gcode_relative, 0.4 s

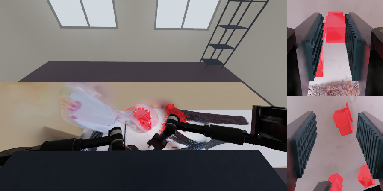R 319 -79 66, -1 22 -97, -61 -77 -17, 35. L 246 -4 60, 0 -35 -94, 100 4 -1, 18. Base. Camera 105 -2 893, 70 -2 -72, -1 -100 2

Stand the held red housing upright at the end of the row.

T1 G91 G1 X2.9 Y1.9 Z0.3 A-4.3 B-1.1 C6.5 S36.7
T2 G91 G1 X-3.0 Y0.3 Z-2.9 A4.9 B-0.3 C0.2 S13.7
